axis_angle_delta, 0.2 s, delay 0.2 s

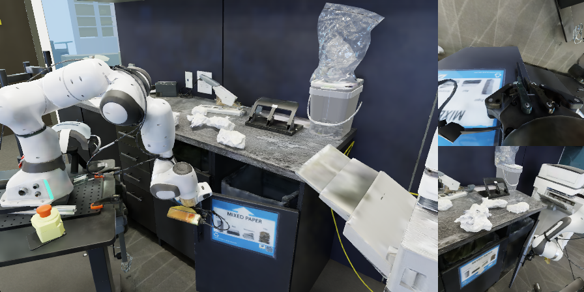R 523 2 -317, 20 26 -94, -78 62 1, 13. Camera 315 -1036 493, 26 88 -39, 96 -28 0

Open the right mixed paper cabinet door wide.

position: -3.6 -6.2 0.2; rotation: 0.02 -0.05 1.00 10.3; gripper: 0.0
